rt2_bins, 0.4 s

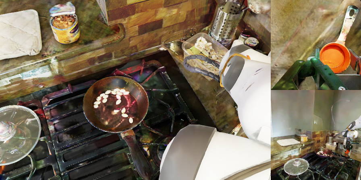R 407 -505 34, -2 1 -100, 66 75 0, 53. Camera 152 -6 815, 51 -21 -83, -38 -93 0

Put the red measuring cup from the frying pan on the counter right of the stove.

0 128 128 128 128 128 128 219
